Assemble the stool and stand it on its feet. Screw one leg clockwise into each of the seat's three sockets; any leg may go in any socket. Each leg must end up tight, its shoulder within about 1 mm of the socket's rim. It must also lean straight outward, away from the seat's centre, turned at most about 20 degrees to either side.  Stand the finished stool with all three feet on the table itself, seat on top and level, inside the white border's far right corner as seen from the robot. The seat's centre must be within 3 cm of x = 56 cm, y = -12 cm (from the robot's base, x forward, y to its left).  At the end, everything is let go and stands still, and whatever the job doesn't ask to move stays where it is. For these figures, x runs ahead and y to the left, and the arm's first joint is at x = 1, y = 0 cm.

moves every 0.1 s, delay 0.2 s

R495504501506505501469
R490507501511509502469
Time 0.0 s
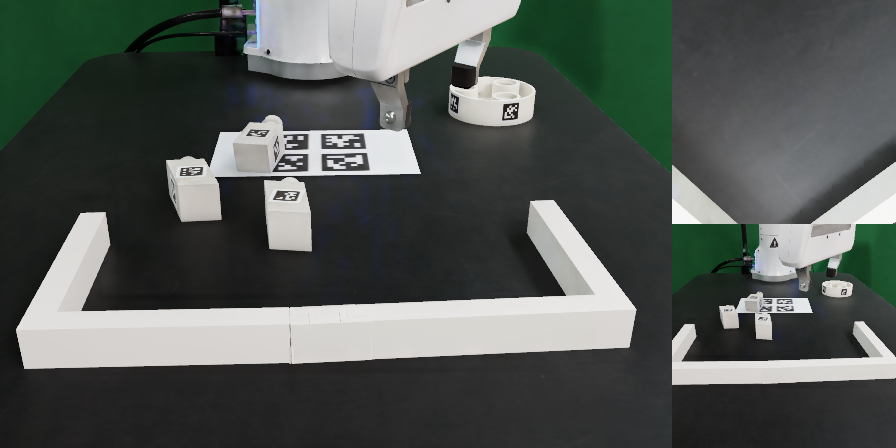C526 R517544388499600506558496581080e497420474

R478515500523518507483
R471521500531525511500
R465525499537527517500
R466525496537527520500
R468522498536524524500
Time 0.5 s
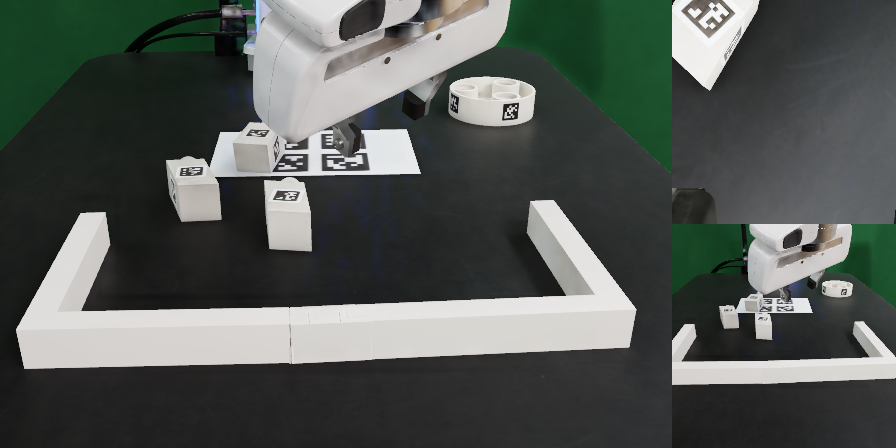C526 R504552391493587549585479549049e497435461

R473519496530519522500
R483511496520511515500
R490506496513506510500
R491502497511505510500
R493501498507503506500
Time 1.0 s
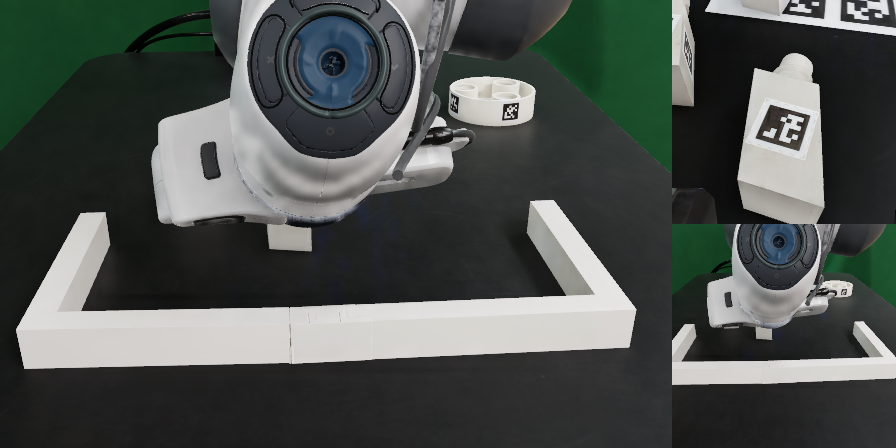C526 R492562391490553584599495515049e497468444

R497504498
R501497499
R501495500
R501501501
R501503501
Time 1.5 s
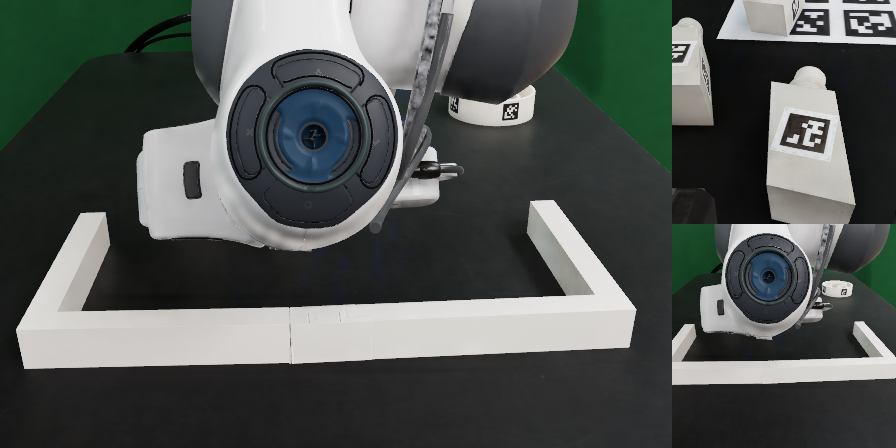C526 R490562391489547588599500512049e496477443

R501499499
R500498499
hold
hold
hold
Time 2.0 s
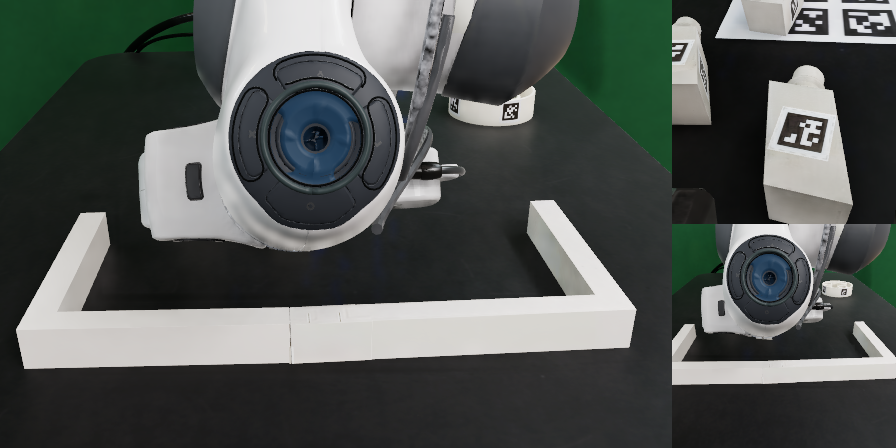C526 R490562391489547588599500512049e496477443

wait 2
R500504504
R500508509
R499516518
R499520523
R499518520
R500512514
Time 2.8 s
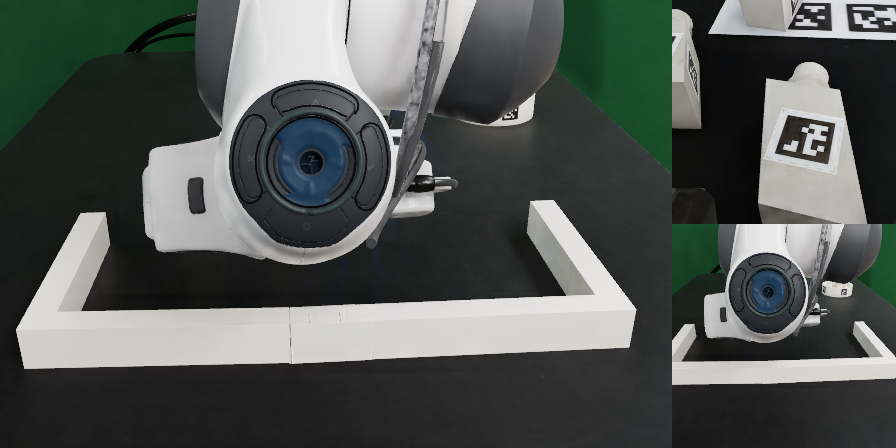C526 R490568397489547588599500512049e497474443

R501503505500500501460
R501500502500500501460
R501499500500500500464
R500499500500500500467
R500499500500500500467
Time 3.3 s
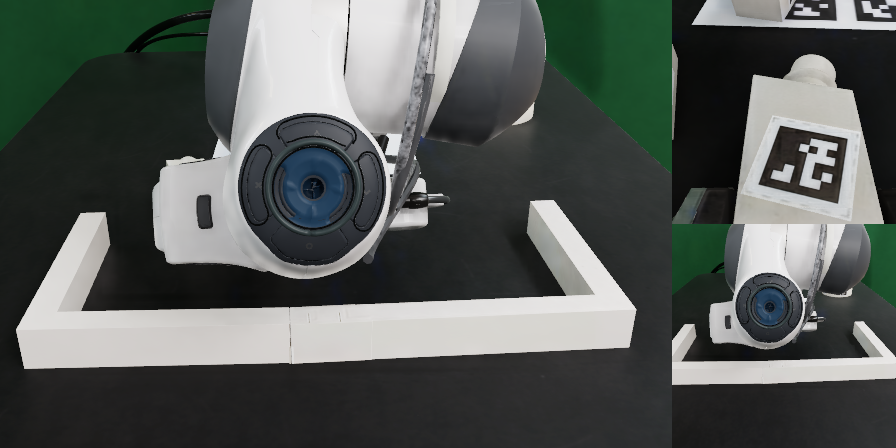C526 R490571400489547588599500512033e497470444

R500499500500500500467
R502493503500498497490
R503487506500497494490
R510480518499489481490
R515478529498482468490
R521480542497475459490
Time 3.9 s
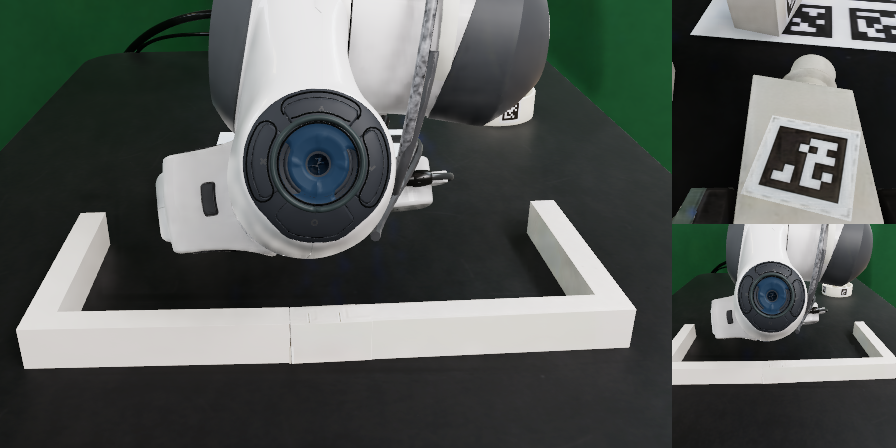C526 R492566403490548587597486519033e496462446

R522483547497472454490
R522489549497469454490
R522490548497468455490
R523491547496466455490
R523490547496466456490
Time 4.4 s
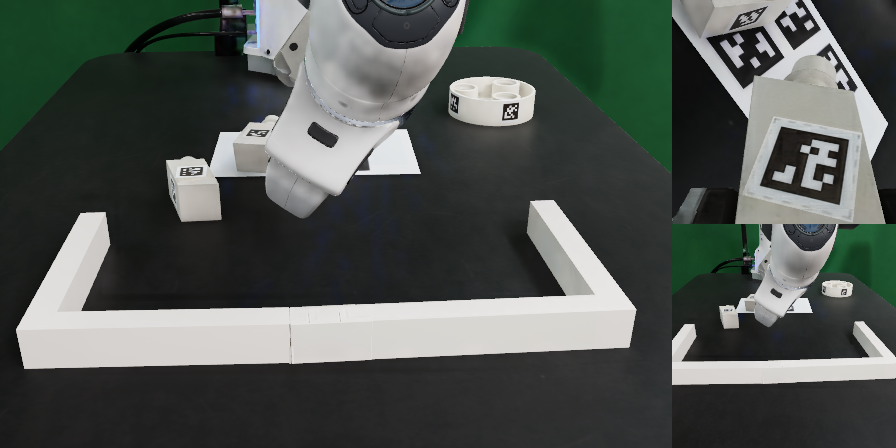C526 R504558425490560580535427559033e493436459

R523492547496464457490
R523492546496463458490
R525491546496462459490
R524490547496461460490
R524490547496460462490
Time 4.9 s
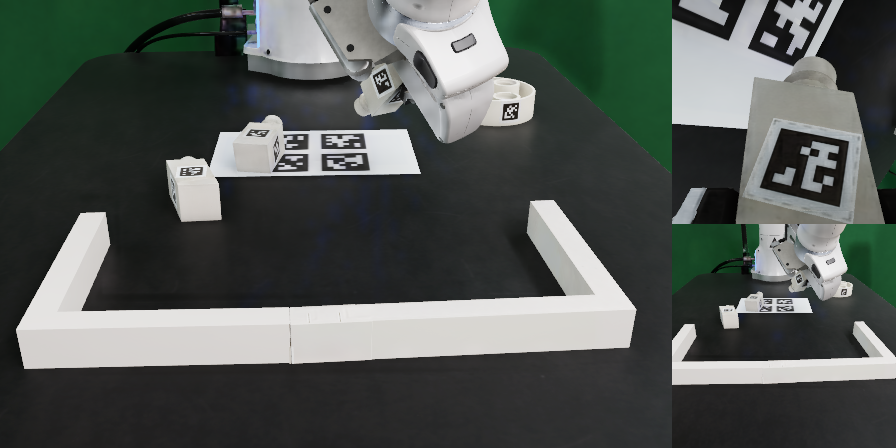C526 R517553448491572569435443551033e492419476

R524491544496461465490
R515494528497476479490
R515494528497474478490
R519493534497462469490
R523496543495460469490
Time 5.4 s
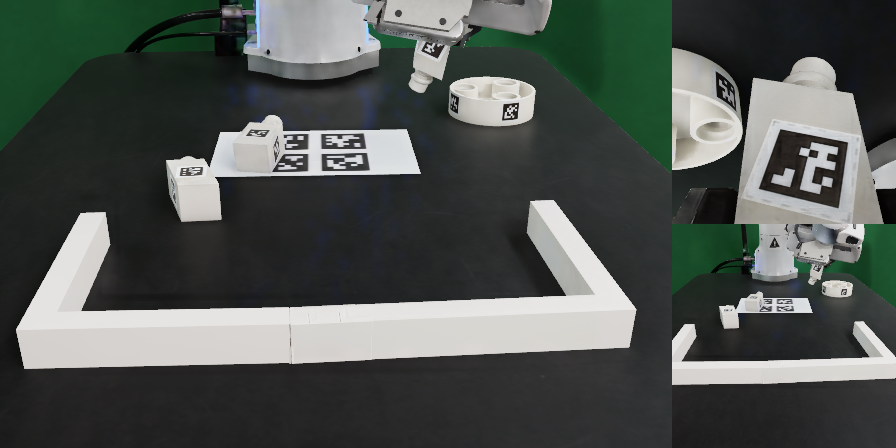C526 R527549466492579561401487503033e497409493

R521499542494462473490e525489552
R514505526497476483490
R506508510499491492490
R501505499500497497490
R500502499
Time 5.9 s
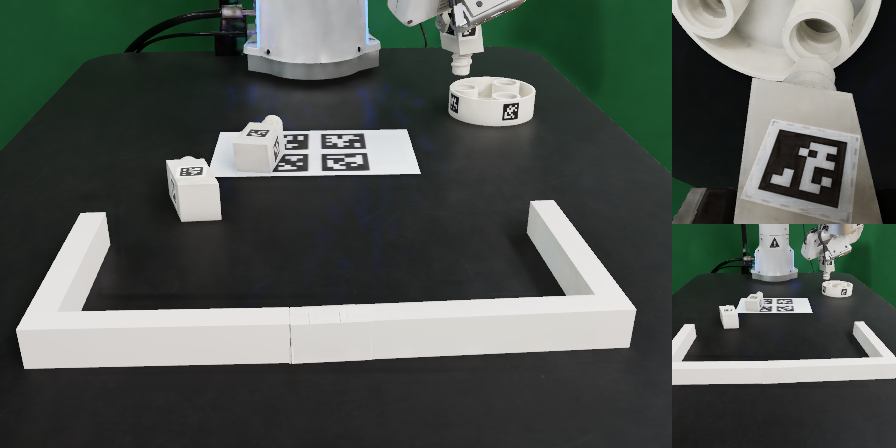C526 R535549482494585552417525450033e505405510

hold
hold
hold
hold
R502503499500499500490
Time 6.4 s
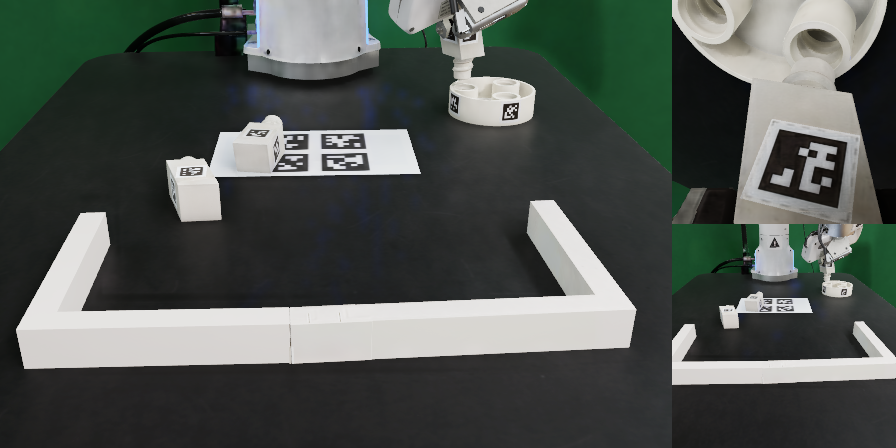C526 R535550482495585552418526449033e504405507

R502506498499497500490
R503507497499497499490
R501507498
R500506498
R500507499
R500507499
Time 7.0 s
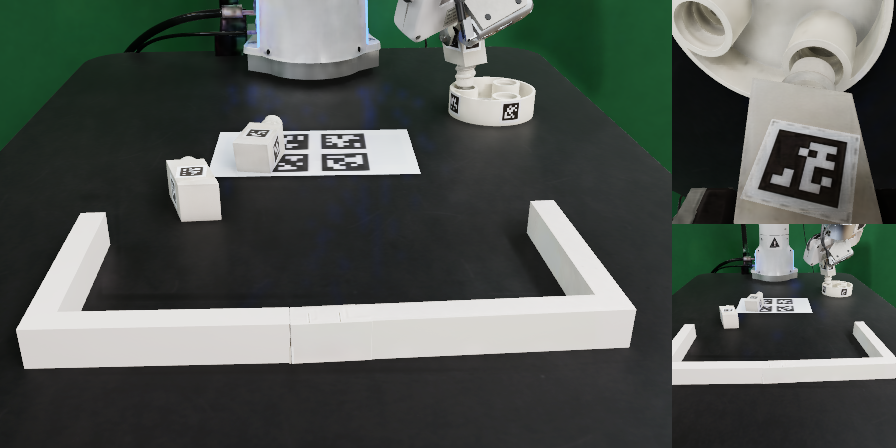C526 R536552482493586551420526446033e503406503

R500507499
R500507499
R500508499
R500508499
R500507499
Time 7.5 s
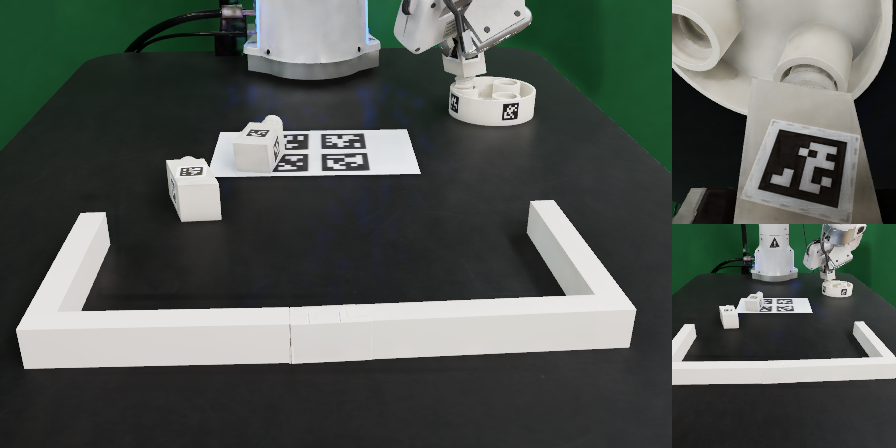C526 R536556482493585551420526446033e502408497

R501504499
hold
hold
hold
hold
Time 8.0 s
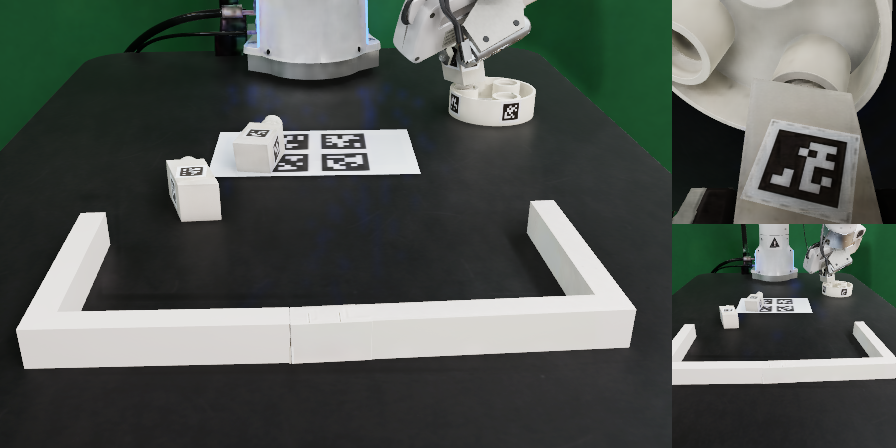C526 R536557482493585551420526446033e500409493

R499500493500505500490
R498500486500510500490
R496500471500521499490
R495500461501530499490
R495500454501534499490
R496500454501535499490
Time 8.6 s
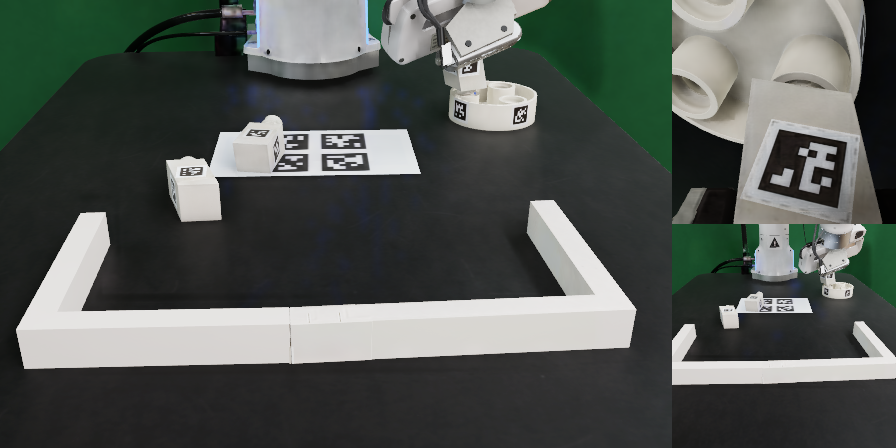C526 R535557471508586551408525471033e497410490

R498500455500536499490
R498500455499536499490
R498501455500536499490
R499501454500536499490
R499501455500534499490
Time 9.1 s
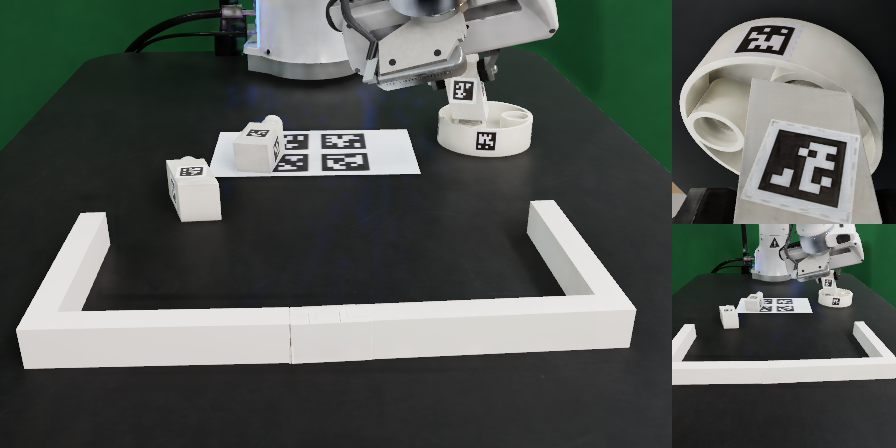C526 R532558446538586535410525535033e489414483

R500500457499532499490
R501500470499523500490
R502500480499516500490
R501499493500507500490
R501499497
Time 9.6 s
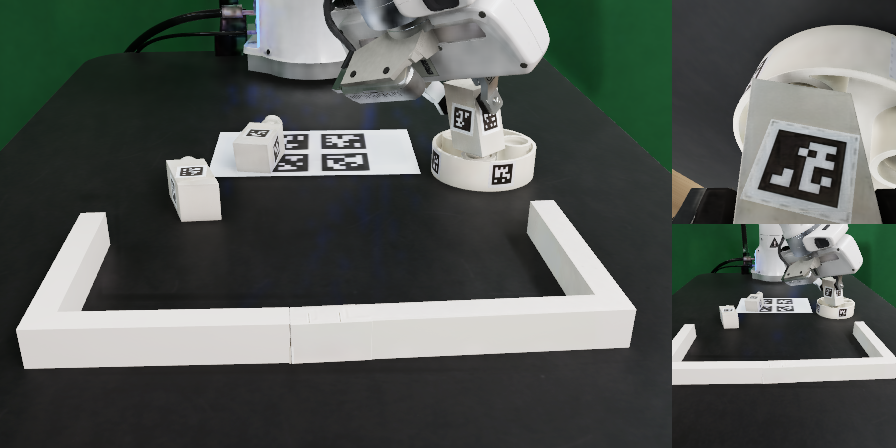C526 R531558428550586513437525574033e485417478

hold
hold
hold
R500499500500500499522
R500499500500500499522
R499490501499499500518
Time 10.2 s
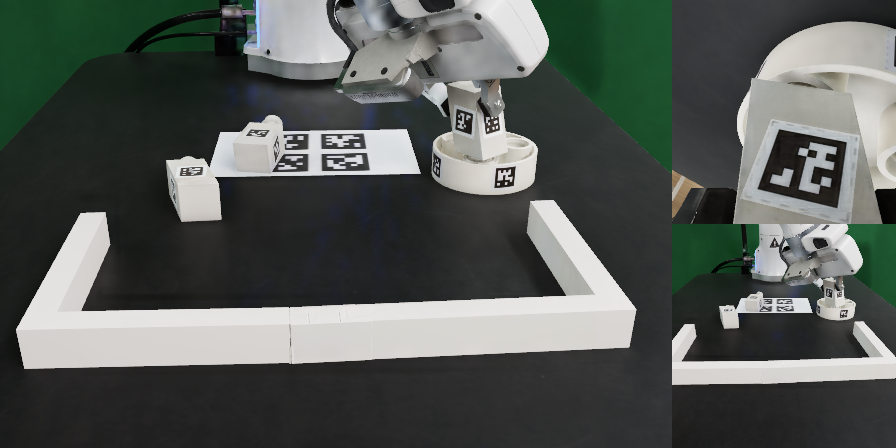C526 R532558427550586512438526574035e485416479

R498482503498497501500
R499472504490484505500
R500470503483473508500
R502483500480463511500
R503496498480457513500
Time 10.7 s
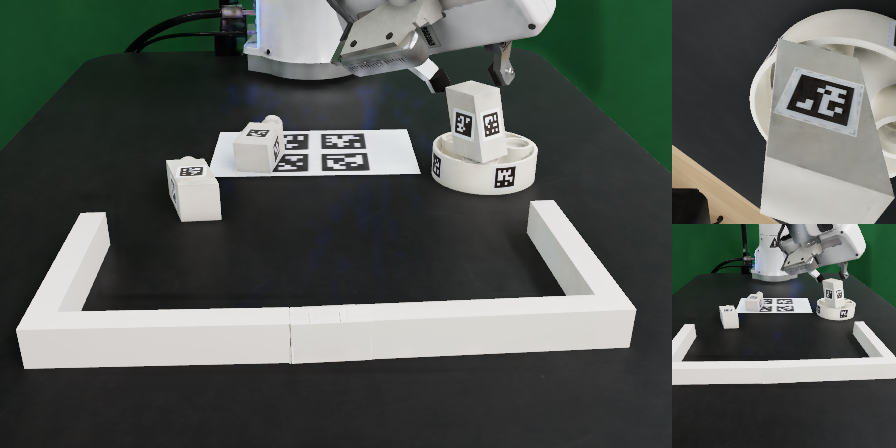C526 R531548428543590510422531555053e489412485

R502507496482455514500
R501508495484454515500
R501509496488454515500
R502510495490455516500
R501517495494467512500
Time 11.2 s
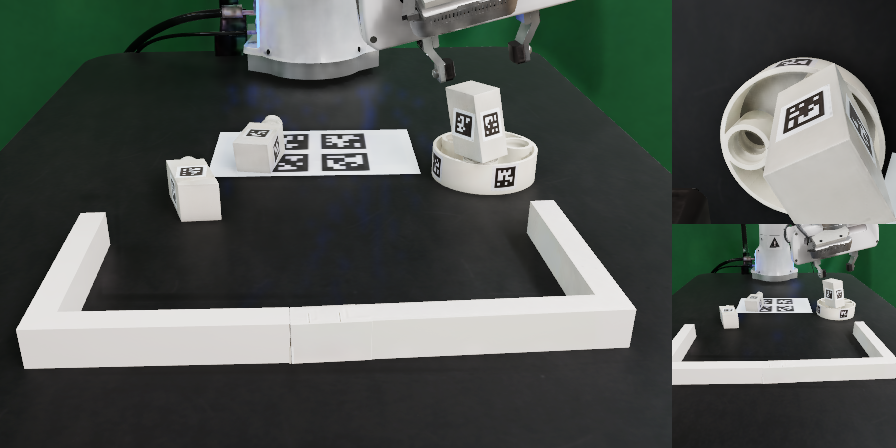C526 R533549427514599504407514467053e495411488

R500523495497479509500
R500523497499490504500
R500517497
R500506499499500500460
R500501499499501500460
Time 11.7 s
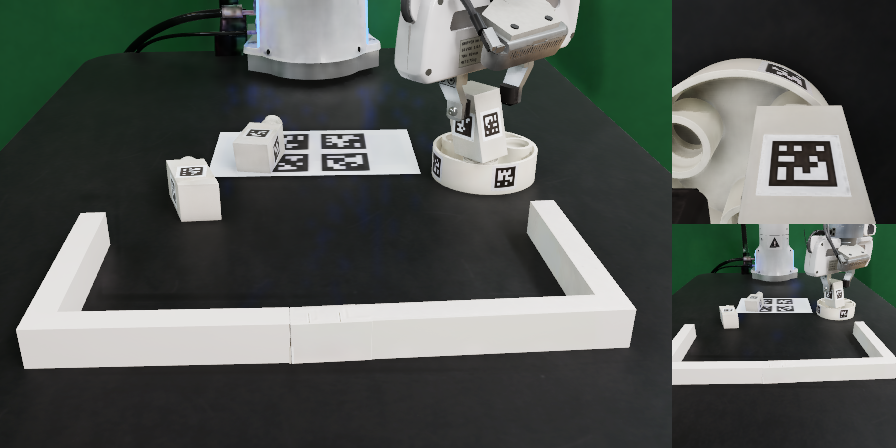C526 R533558426500600501424500436053e497415481

R500499499500501500460
R500499499500500500466
R500499500500500500466
R500499499500500500466
hold
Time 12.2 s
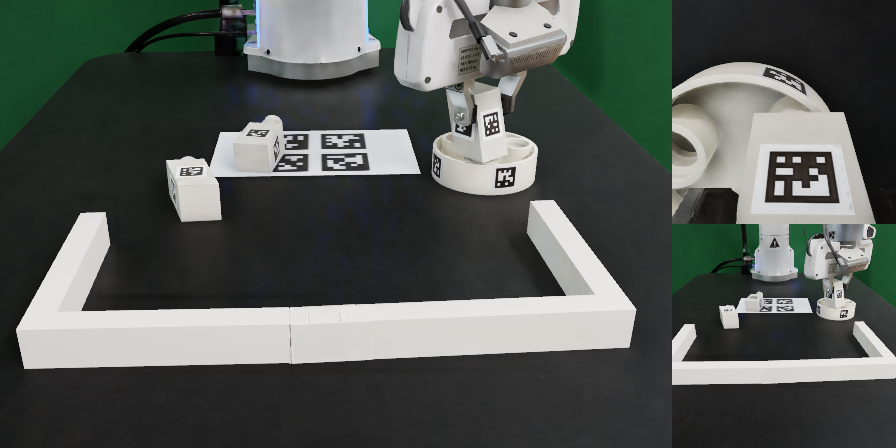C526 R533559426500600500423500436034e497416479

hold
R495500491
R491500482500502500490
R482501463500504500490
R477502452500504500490
R474502444500505500490
R474501445501505500490
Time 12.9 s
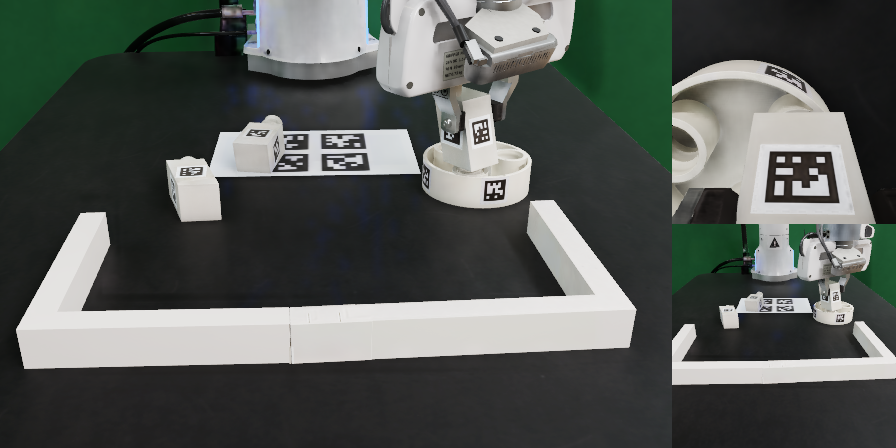C526 R527558413500600500420500440034e494418476

R476501447501504500490
R475501446500505500490
R478502452500512500490
R482503459501518500490
R492501477501534500490
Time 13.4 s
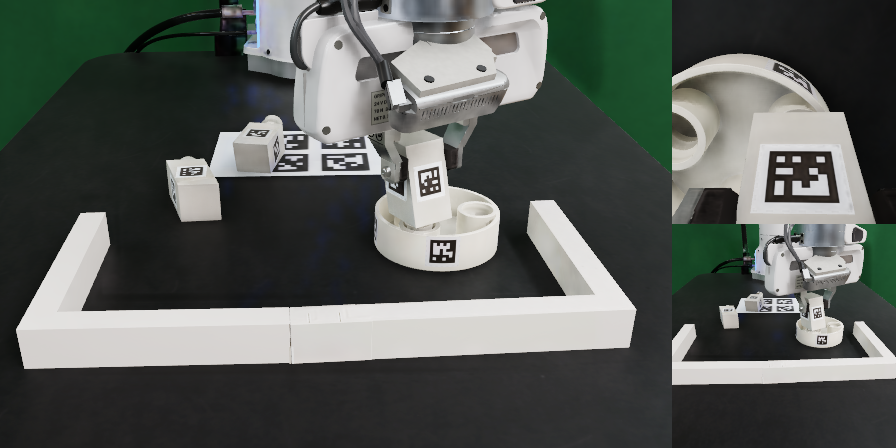C526 R513558386500600500413500451034e490426467

R498501490500549501490
R502501501500554501490
R502501501500556501490e515499501
R499501500500557501490
R499501500500558501490
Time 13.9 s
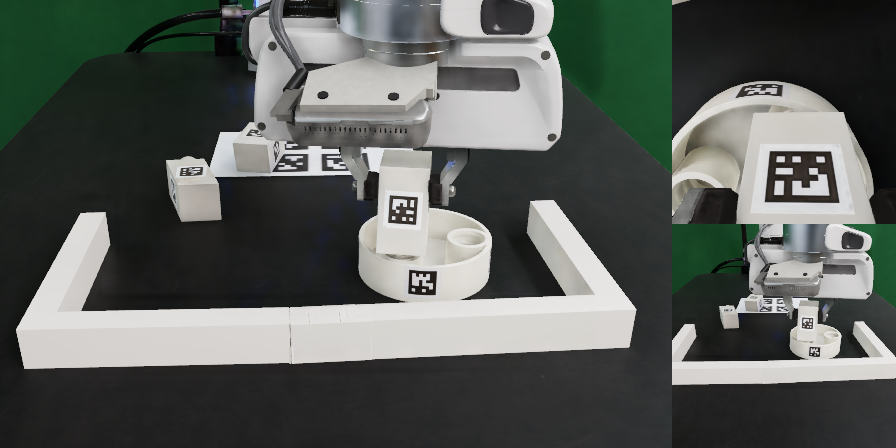C526 R512558379501600501406501534034e494429464

R502500499500558501490
R502500500500557501490
R499501499500556502490
R499501499500556501490
R501502499500556501490
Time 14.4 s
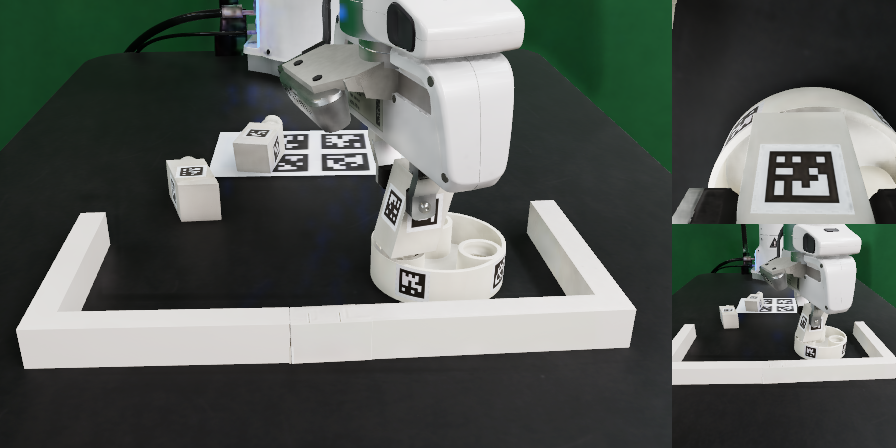C526 R512558379501600501476500597034e500429464

R500502499500557501490
R499502498500557501490
R499502498500556501490
R499502498500556501490
R499502499501557501490e513504501
